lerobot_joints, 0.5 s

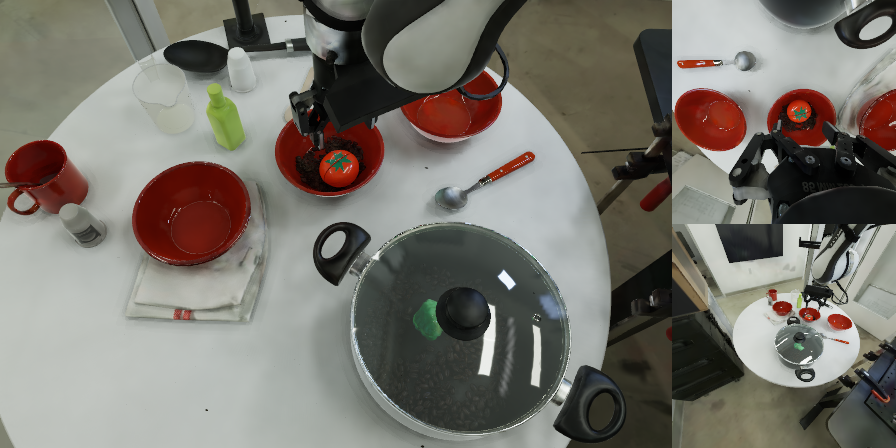R joints -12 43 0 -109 -1 153 50, 608 -122 117, 1 1 -100, 86 50 2, 72. Camera 580 302 667, 5 -46 -89, -100 -7 -2
{"j1.pos": -11.7, "j2.pos": 43.3, "j3.pos": 0.1, "j4.pos": -109.1, "j5.pos": -1.5, "j6.pos": 153.2, "j7.pos": 49.9, "grip.pos": 82}

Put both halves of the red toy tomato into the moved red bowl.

{"j1.pos": -10.4, "j2.pos": 45.7, "j3.pos": -0.8, "j4.pos": -105.9, "j5.pos": -1.8, "j6.pos": 151.4, "j7.pos": 50.5, "grip.pos": 82}
